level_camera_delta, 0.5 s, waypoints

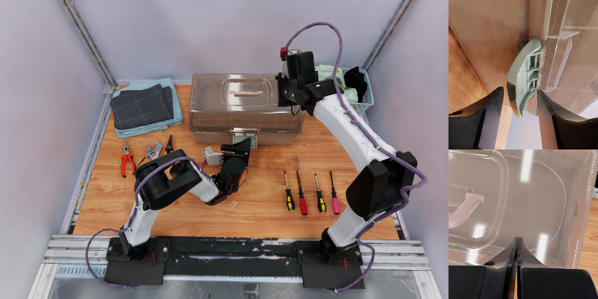R 181 622 559, -11 65 75, 99 -1 15, 0. L 70 766 468, 15 16 98, 4 -99 16, 42. Camera 854, -1 86 50, 100 2 0

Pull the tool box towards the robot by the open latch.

R500509495495500499500 L500498500500499497458
